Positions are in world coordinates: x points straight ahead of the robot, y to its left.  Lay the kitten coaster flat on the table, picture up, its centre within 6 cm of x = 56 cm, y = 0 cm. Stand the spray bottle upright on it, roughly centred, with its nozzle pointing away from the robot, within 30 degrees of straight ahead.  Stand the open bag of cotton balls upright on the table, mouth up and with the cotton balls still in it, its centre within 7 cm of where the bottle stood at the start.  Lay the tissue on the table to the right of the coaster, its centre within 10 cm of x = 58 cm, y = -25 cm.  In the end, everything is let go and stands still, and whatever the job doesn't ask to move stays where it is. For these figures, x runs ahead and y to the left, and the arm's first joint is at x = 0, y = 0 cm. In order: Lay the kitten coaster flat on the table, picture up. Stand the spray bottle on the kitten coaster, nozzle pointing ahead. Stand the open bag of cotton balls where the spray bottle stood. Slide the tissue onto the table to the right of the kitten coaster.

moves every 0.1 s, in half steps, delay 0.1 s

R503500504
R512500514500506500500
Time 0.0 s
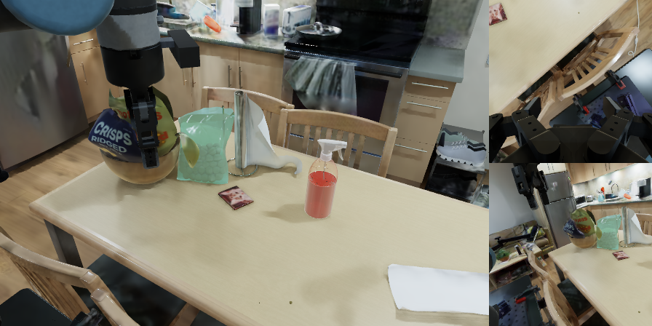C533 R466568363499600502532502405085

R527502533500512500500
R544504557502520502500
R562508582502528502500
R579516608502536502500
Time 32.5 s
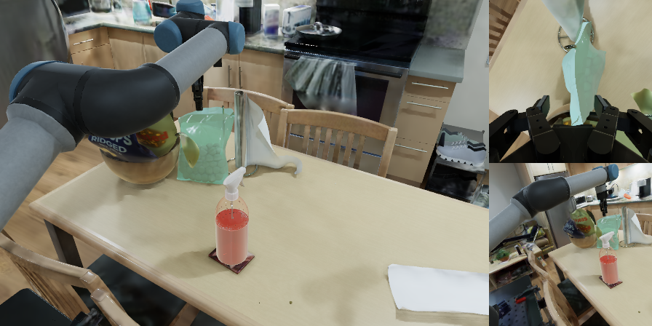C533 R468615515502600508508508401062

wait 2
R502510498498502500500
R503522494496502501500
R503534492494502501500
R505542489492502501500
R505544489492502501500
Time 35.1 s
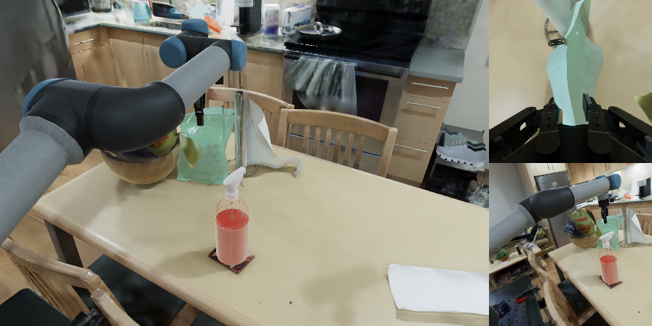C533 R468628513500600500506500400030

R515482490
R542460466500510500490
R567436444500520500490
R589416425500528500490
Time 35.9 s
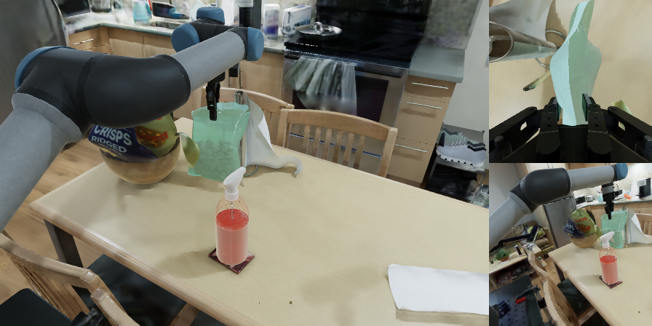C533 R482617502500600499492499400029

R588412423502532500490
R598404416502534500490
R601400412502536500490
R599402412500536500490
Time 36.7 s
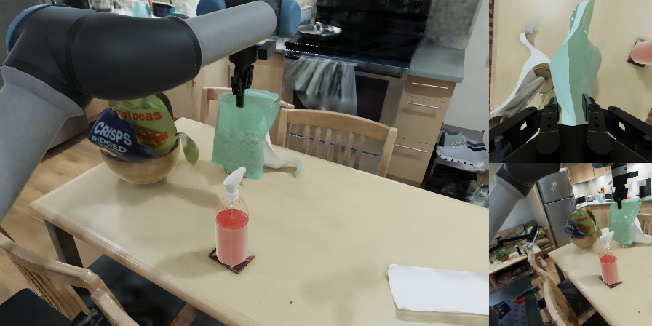C533 R503599485500600500467500406029

R509480489
R503486494
R501488496
R499490496
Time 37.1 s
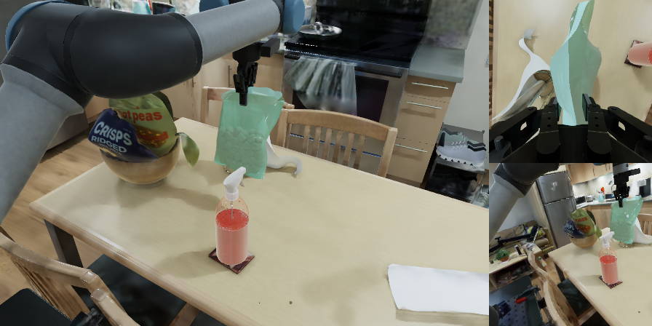C533 R505597483500600499465499406029

R499490496
R500492498
R500496498
hold
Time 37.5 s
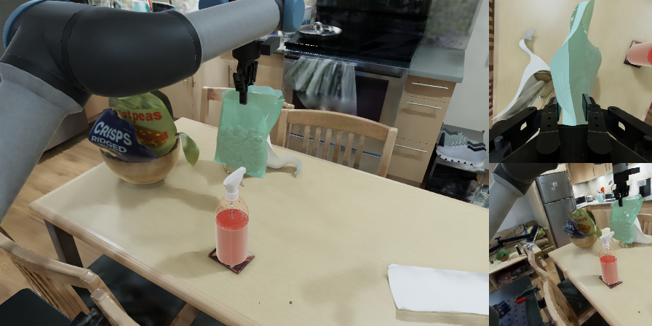C533 R505596482500600500464500407029

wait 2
R526514498500496500490
R589544486498488502490
R674588462494478503490
R755632433492468503490
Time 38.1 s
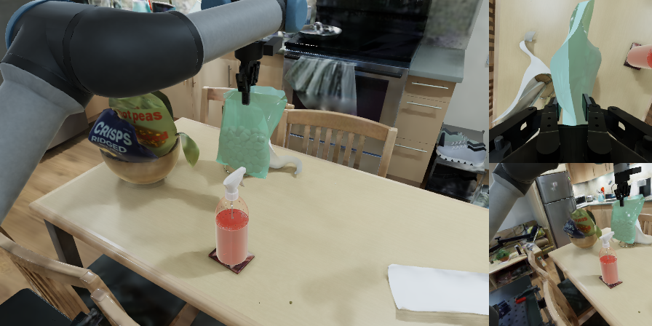C533 R511598481500600499467499406029

R722618437492472503490
R747636414491468505490
R678604431493476505490
R683610419493474505490
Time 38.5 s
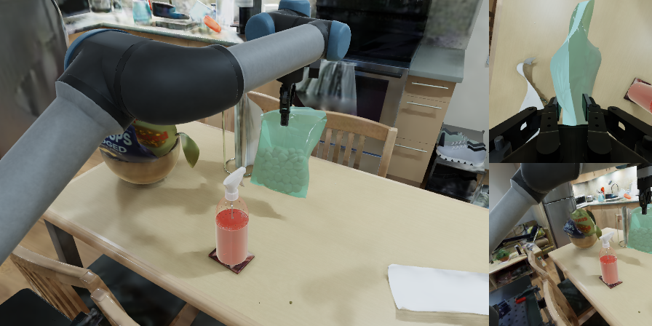C533 R540612473499600496479496402029

R651596425495478505490
R611574442497484505490
R572552462496490503490
R539532478498494502490
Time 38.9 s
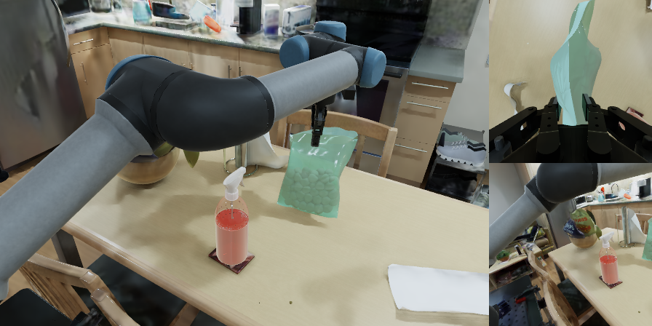C533 R555621465498600494486494401029

R519520489
R510514497
R504510499
R502508500
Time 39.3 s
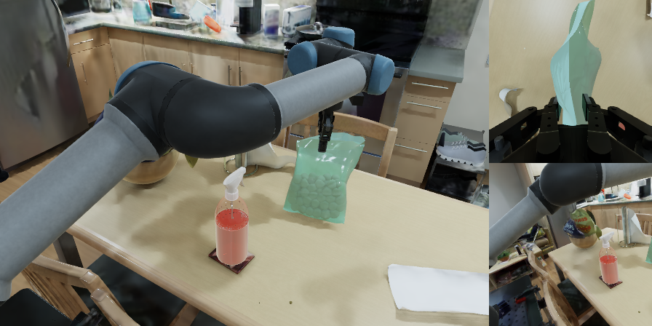C533 R559624463498600494488493401029

R500506500
hold
hold
hold
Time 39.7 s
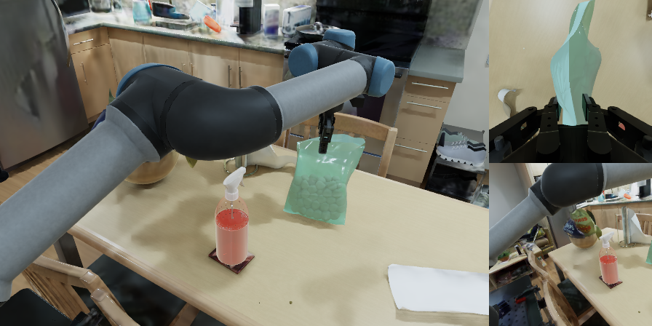C533 R559625463497600493488493401029

hold
R498510502
R498522500
R498526500
R498524500
R498520500
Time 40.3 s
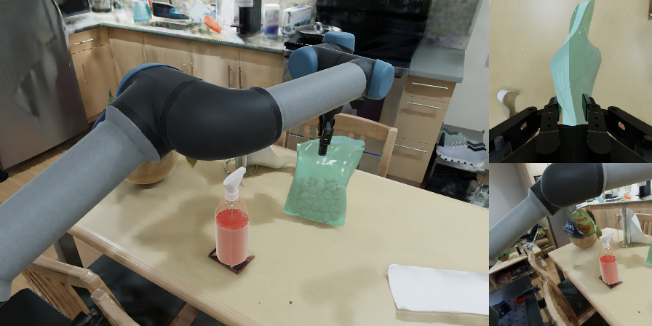C533 R559627463497600493488493401029

R498512500500500500533
R498508500500500500533
R498504500500500500533
R498502500500500500533
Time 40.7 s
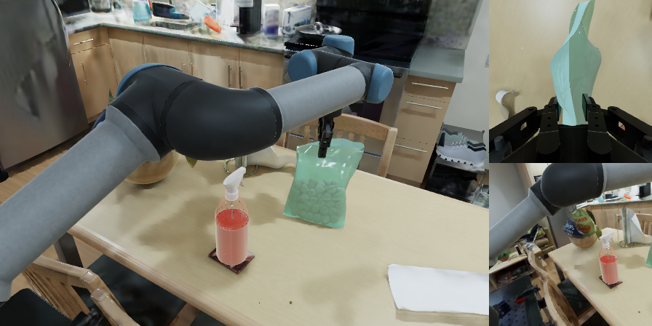C533 R559628463497600494488493401033

R498502500500500500526
R498500500500500500511
hold
hold
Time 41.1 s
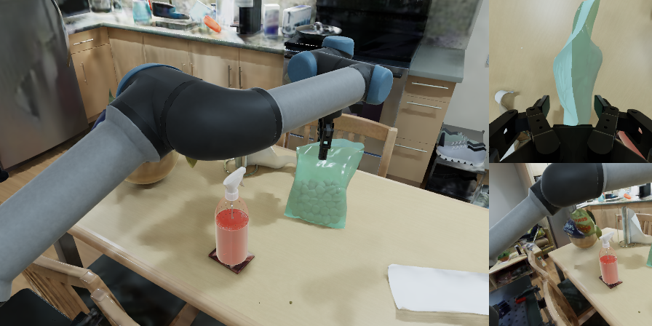C533 R559629463497600493488493401062

R500496502
R500496502
R500496502
R500496502
R500496502
R500450502
R500404500
R507390479
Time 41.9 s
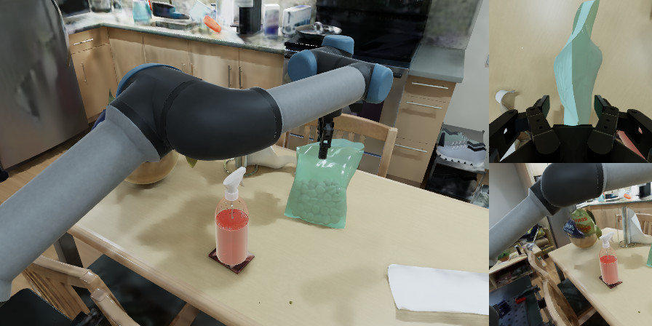C533 R559626464497600494488493401062

R516390457500502500500
R522406442
R528420436
R524440442
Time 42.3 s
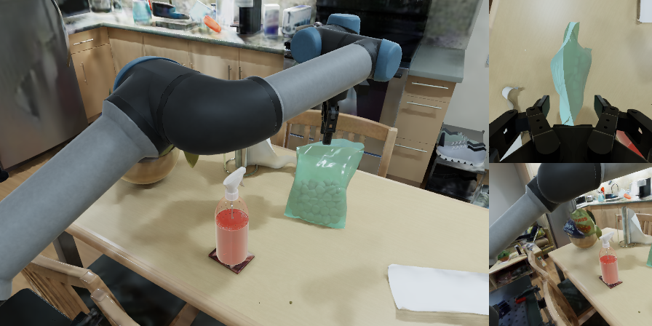C533 R560614460497600494488493401062

R522456451
R515472464
R511486476
R506494485
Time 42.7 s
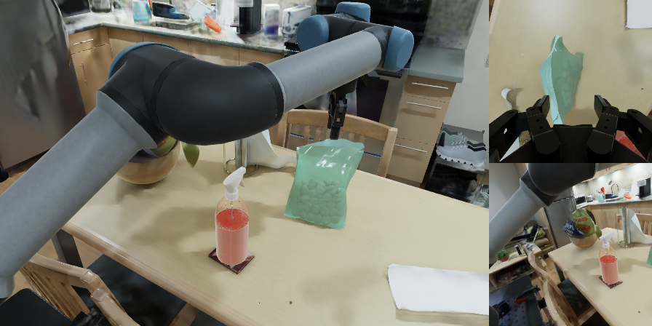C533 R562608455497600494488494401062

R505498489
R503500492
R503502494
R503502494
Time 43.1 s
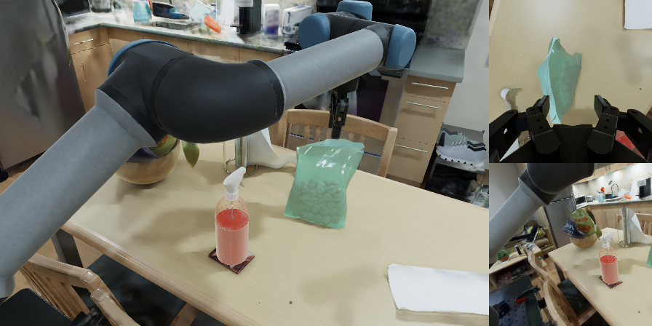C533 R562607454497600494488494401062

R503502495
hold
hold
hold
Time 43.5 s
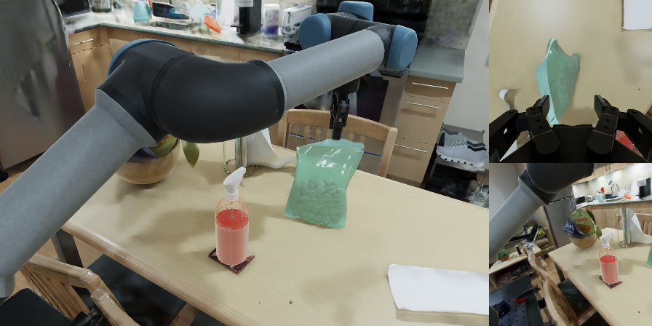C533 R563607453497600493488493401062

R534524483
R616588432502502498500
R720676349501502496500
R705668357
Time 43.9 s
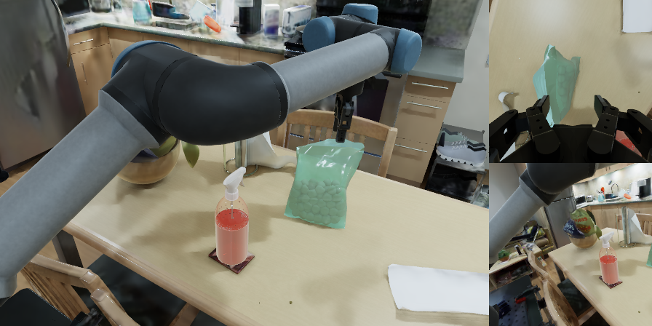C533 R571612449498600494487494401062

R660638383
R698686322502500498500
R650650356
R615622383
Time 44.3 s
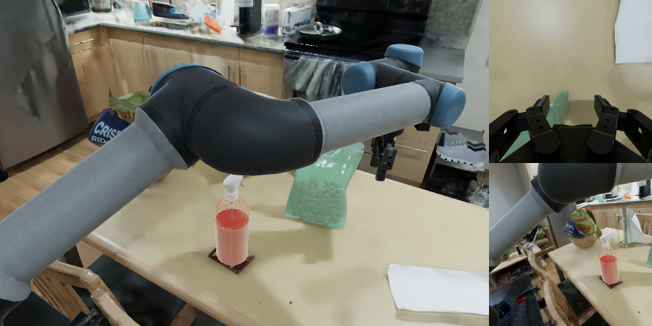C533 R595631430500600495487495401062

R651670320500500498500
R615636355
R642676301
R606640342
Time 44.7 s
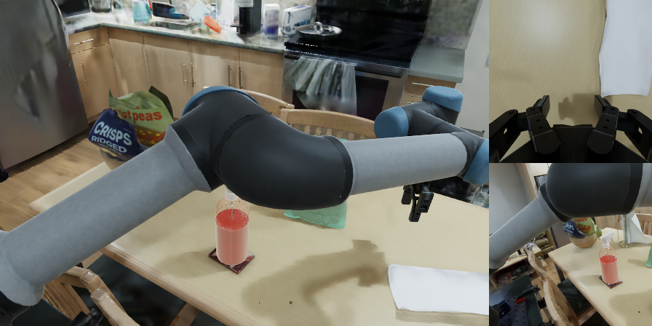C533 R609645415501600495487495401062

R593630350500500498500
R558594395
R535564433
R517542461
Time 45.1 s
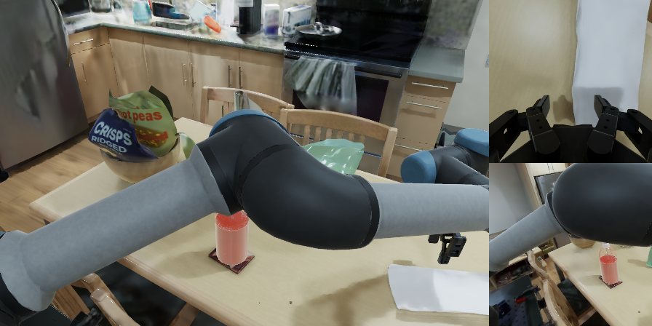C533 R622660395502600495487496401062

R505528481
R499520492
R497516496
R496514499
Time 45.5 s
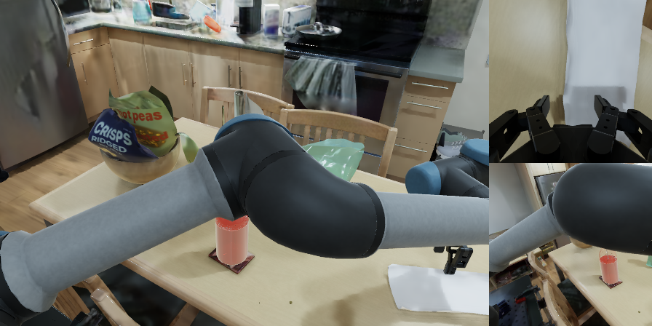C533 R623662393502600495487496401062

R498510500
R498506502
hold
hold
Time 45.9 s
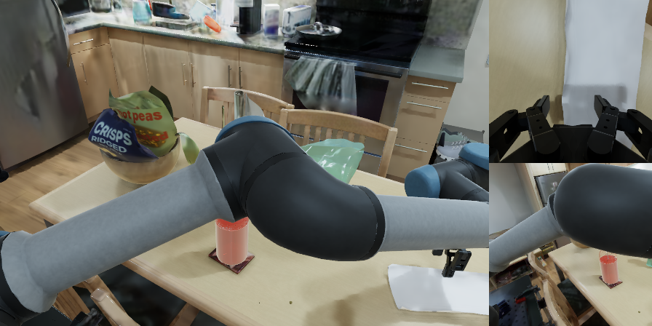C533 R623664393502600495487495401062

R500494502
R500492502
R500492502
R500494502
R500494502
R500494502
R500494502
R500496502
hold
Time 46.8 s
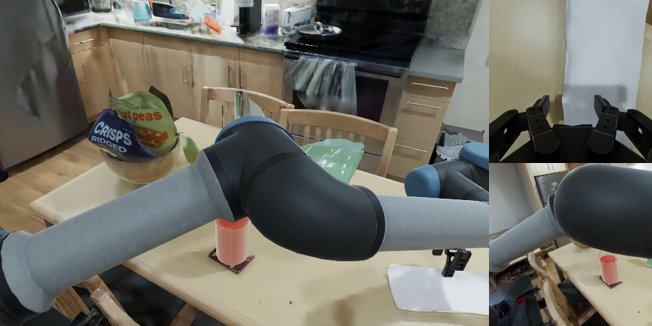C533 R623664393502600495487495401062

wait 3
R496512501
R492524501502500502500
R488534504
R484542504504500501500
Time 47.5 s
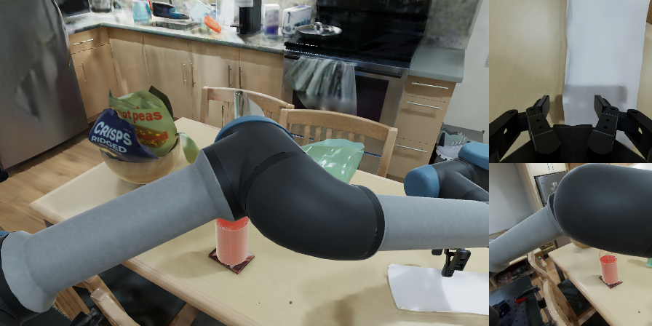C533 R622665393502600496487496401062

R482546504
R480550505504500501500
R482548504
R484542504504500501500
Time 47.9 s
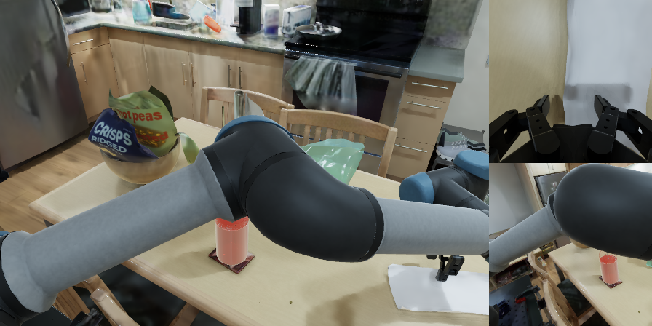C533 R620670394501600497487497401062

R488532504504500501460
R492524503502500502460
R494518501502500502460
R496512499
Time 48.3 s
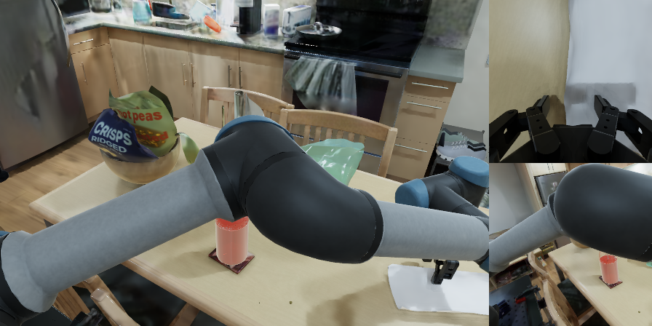C533 R619672395501600499487499401050

R498512498500500502460
R498512498500500502470
R500510498500500502482
R500508498500500500482
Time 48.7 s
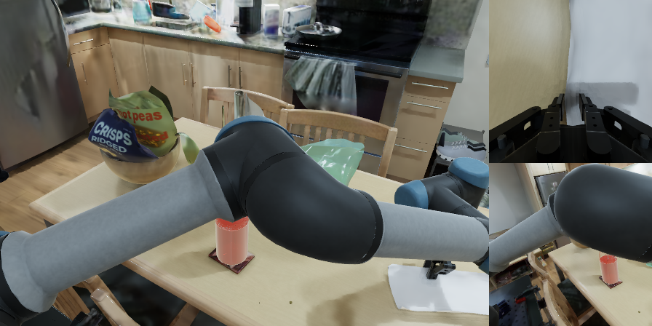C533 R619673395501600499487499401017

R502504498500500500491
R502500498500500500495
R502500498500500500495
R502500498500500500495
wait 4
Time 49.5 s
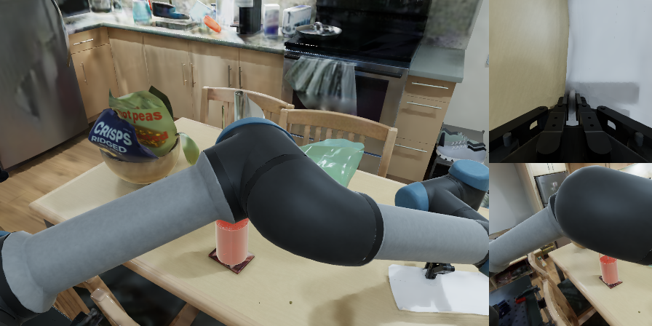C533 R619674394500600499487499401009

R500490500498500500490
R500482500
R482464502
R467448507
R463444507
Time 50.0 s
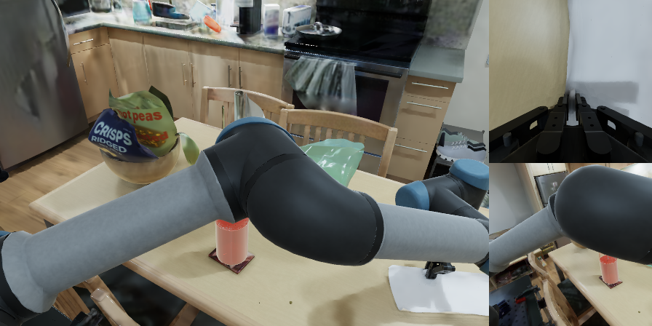C533 R618672394500600498487498401009

R463448509
R473460508
R483472506
R491480505
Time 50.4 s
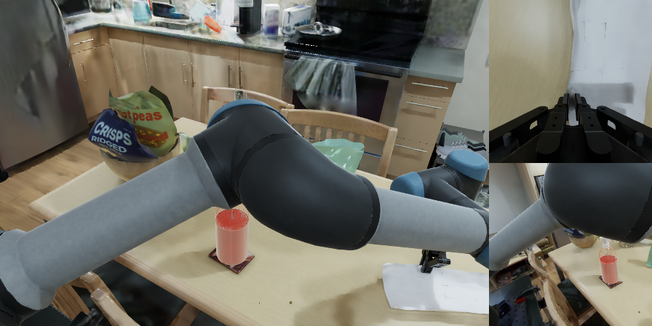C533 R614668394500600498487498401009

R495484507
R499488506
R499490506
R501492504
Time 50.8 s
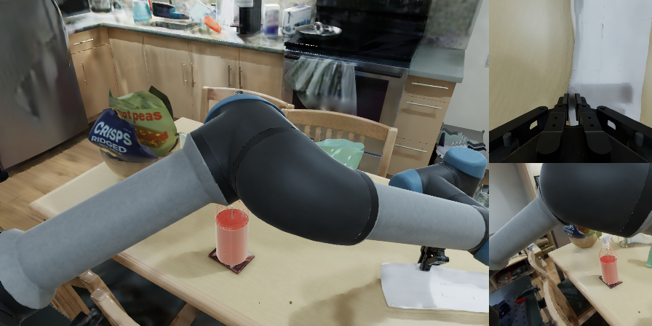C533 R613667395500600498487498401009

R500496502
hold
hold
hold
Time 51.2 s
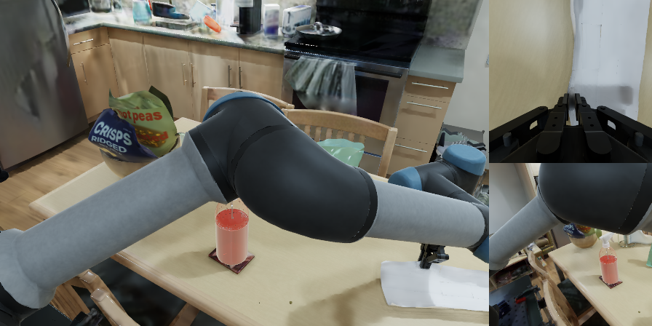C533 R613665395501600498487498401009

hold
R494504501
R473506510
R442510518
R405512529
R365514535
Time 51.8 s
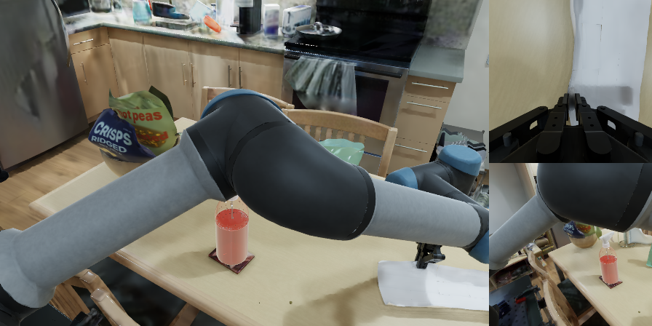C533 R610666396500600498487498401009

R328516538
R294516532
R271514523
R260512513
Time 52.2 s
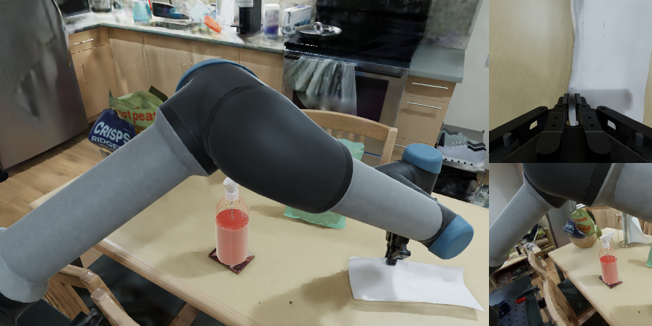C533 R592668400500600498487498401009

R260510501
R275506490
R304504484
R350502484
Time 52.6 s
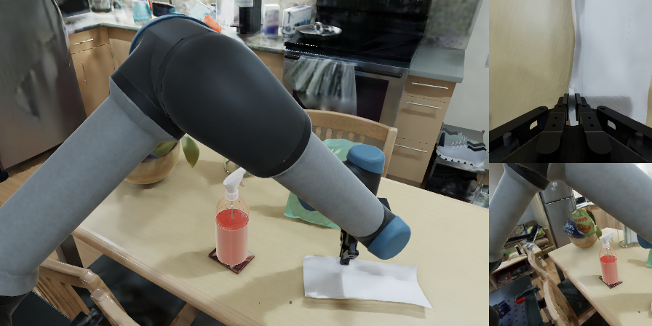C533 R564670401500600498487498401009

R402500489
R443500494
R471500496
R486500498
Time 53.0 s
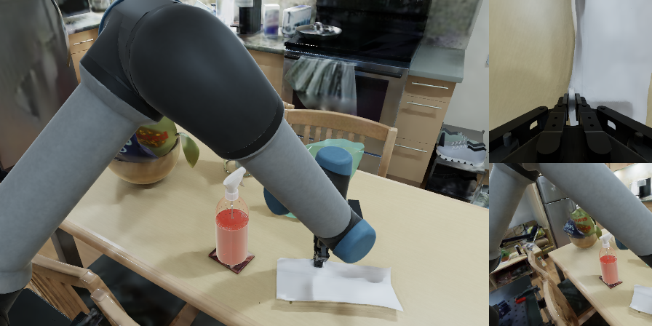C533 R549670400500600498487498401009

R494500499
hold
hold
hold
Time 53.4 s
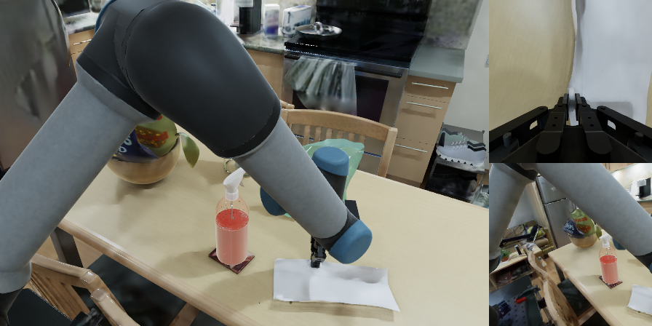C533 R548670399500600498487498401009

R503510508
R504520514
R505530520
R504530518
R504524514500500500533
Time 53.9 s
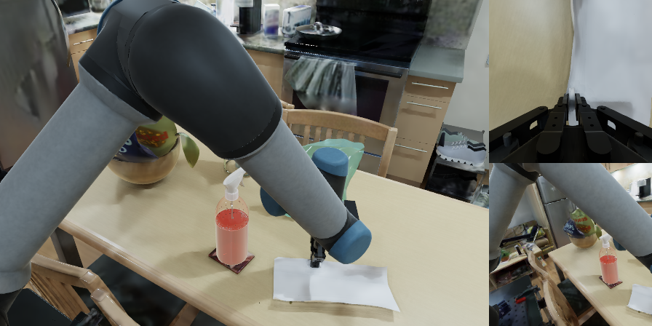C533 R548671401501600498487498401009

R503518510500500500533
R503512506500500500533
R503508504500500500533
R502506502500500500526
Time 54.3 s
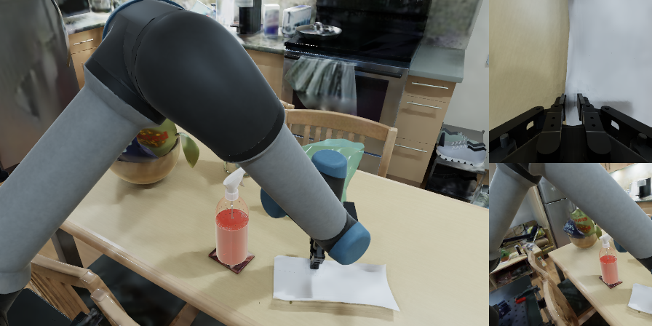C533 R548673402501600498487498401031

R502506502500500500511
R500506500
R500504500
hold
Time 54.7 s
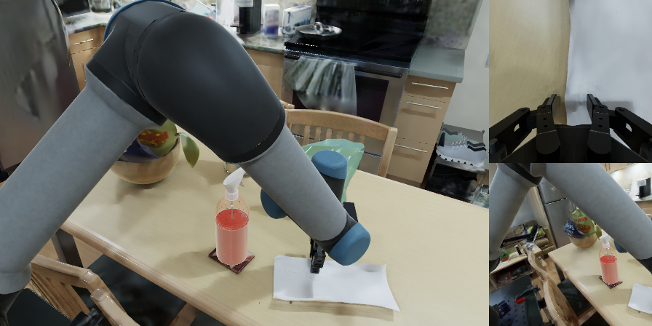C533 R548673402501600498487498401042

hold
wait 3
R500458500500500500508
R500418500500500500508
R508392485500500500520
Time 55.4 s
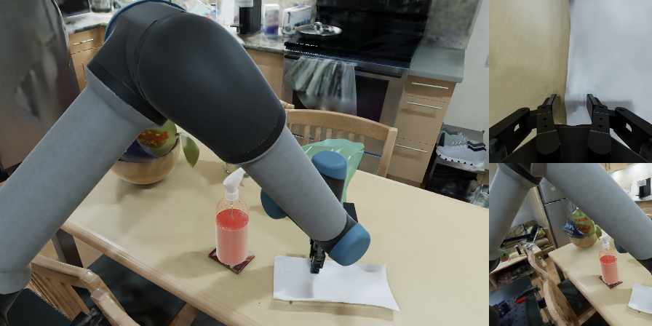C533 R548673402501600498487498401042

R516378470500500500520
R524376454500500500525
R531376445500500500524
R531384443500500500526
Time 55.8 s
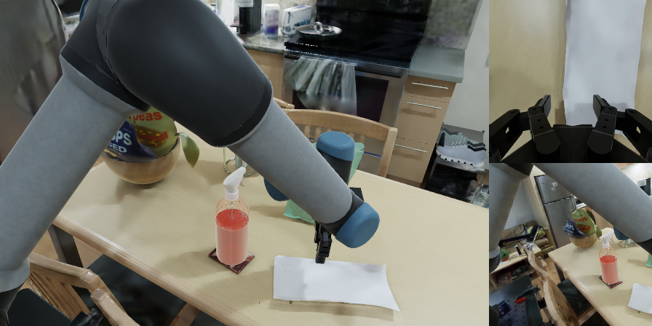C533 R551658399501600498487498401062

R531392443500500500523
R524414452500500500515
R519432461500500500512
R510456472
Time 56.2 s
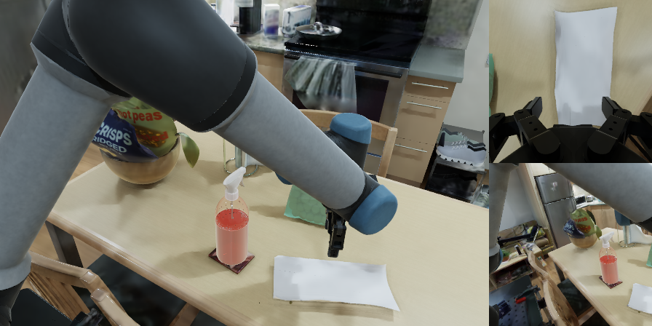C533 R554647394501600498487499401083

R506472483
R503484490
R501490492
R501494494
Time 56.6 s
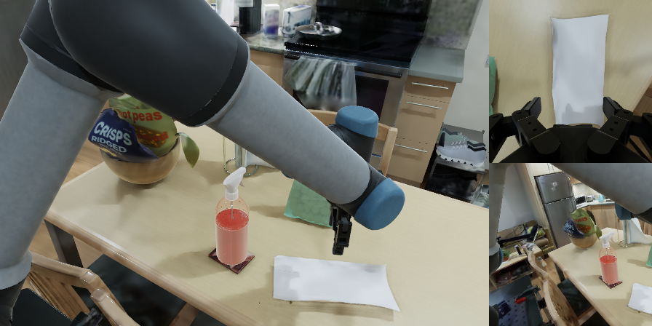C533 R555643392501600498487499401085

R501494494
R499496496
R499498496
hold
